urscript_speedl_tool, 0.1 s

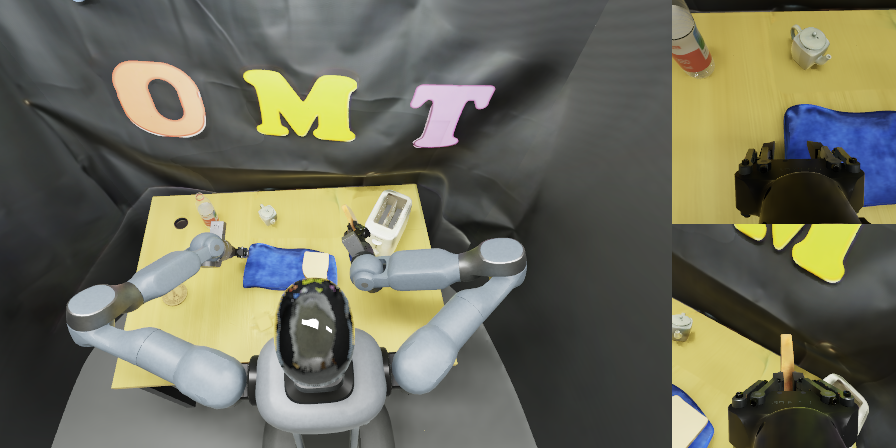R 57 1140 716, -10 49 87, 86 -39 32, 11. L -350 1312 682, 12 91 40, 99 -10 -8, 46. Camera 1406, 0 85 53, 100 0 0

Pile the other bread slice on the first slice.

speedl(in_tool([-0.043, -0.145, 0.009, 0.03, 0.58, -0.85]), a=5) # right
rq_move(232) # right
speedl(in_tool([0.000, 0.000, 0.000, 0.00, 0.00, 0.00]), a=5) # left
rq_move(140) # left
